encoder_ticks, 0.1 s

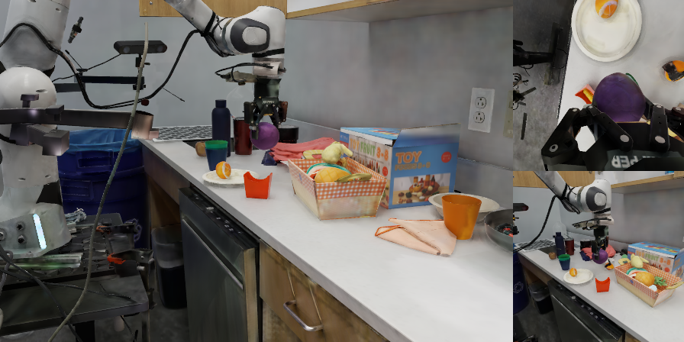R joints 12 16 -2 -109 2 123 81, 599 110 160, -4 2 -100, 95 30 -4, 69. Camera 90 -1118 372, 36 91 -23, 93 -37 0
2182,2226,2024,813,2066,3443,2968,69

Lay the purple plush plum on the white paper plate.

2221,2194,2036,770,2043,3449,3048,29
